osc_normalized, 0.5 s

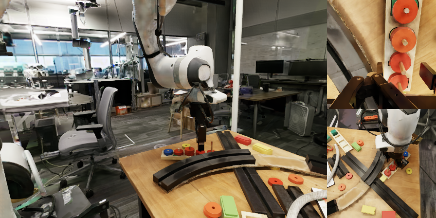R 575 112 53, 0 0 -100, 71 70 0, 55. Camera 83 -277 338, 62 75 -23, 77 -64 -3

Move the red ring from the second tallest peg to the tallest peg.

[-0.001, -0.001, -0.074, 0.000, 0.000, 0.000, -0.35]
